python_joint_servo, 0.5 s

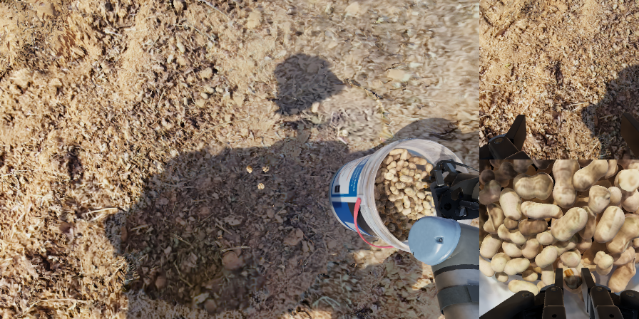R joints -106 -97 -113 -49 87 -122, 486 -566 196, 17 -10 -98, 95 28 14, 19. L joints -46 -54 -110 -86 71 39, 372 338 461, 46 -1 -89, 1 -100 2, 88. Camera 456 7 868, 13 -14 -98, -2 -99 14
right.servo_j([-1.843, -1.701, -1.965, -0.857, 1.521, -2.132])
right.gripper.move(0.019)
left.servo_j([-0.795, -0.941, -1.923, -1.495, 1.237, 0.685])
left.gripper.move(0.088)

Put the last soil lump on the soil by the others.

right.servo_j([-1.771, -1.601, -1.840, -1.145, 1.532, -2.036])
right.gripper.move(0.008)
